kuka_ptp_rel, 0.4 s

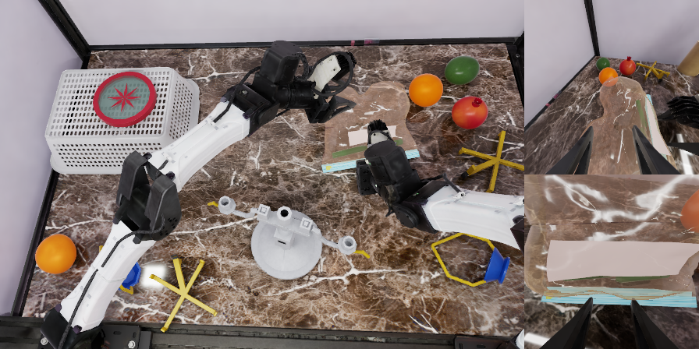R joints 41 110 52 10 19 19, 392 -170 26, 71 13 -70, 18 -98 0, 50. L joints -39 156 144 -16 31 15, 501 -107 128, 26 -87 -41, -96 -29 1, 51. Camera -6 -5 850, 41 8 -91, 4 -100 -7

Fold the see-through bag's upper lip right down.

R: PTP_REL {A1 -0.21, A2 1.66, A3 0.17, A4 2.60, A5 -0.04, A6 -0.71}
R: GRIP(50.3)
L: PTP_REL {A1 0.00, A2 -0.13, A3 -0.33, A4 0.16, A5 -0.01, A6 0.01}
L: GRIP(50.4)
